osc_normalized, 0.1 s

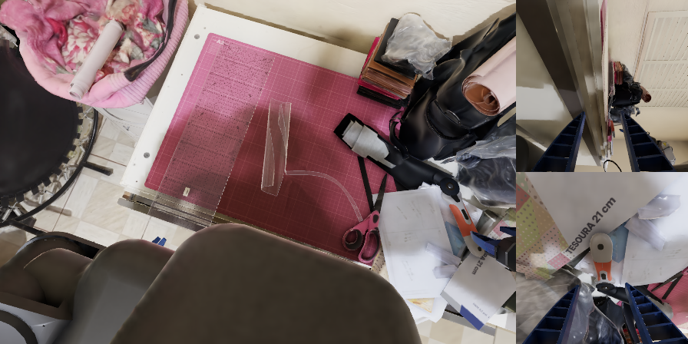R 303 -447 99, 31 15 -94, -45 89 -1, 59. L 51 217 1, 92 -38 -5, 5 -1 100, 46. Camera 133 1 760, 20 7 -98, 32 -95 0

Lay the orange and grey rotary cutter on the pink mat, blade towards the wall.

[0.006, -0.008, -0.009, -0.036, 0.007, 0.083, -0.13, 0.000, 0.000, 0.000, 0.000, 0.000, 0.000, 0.10]
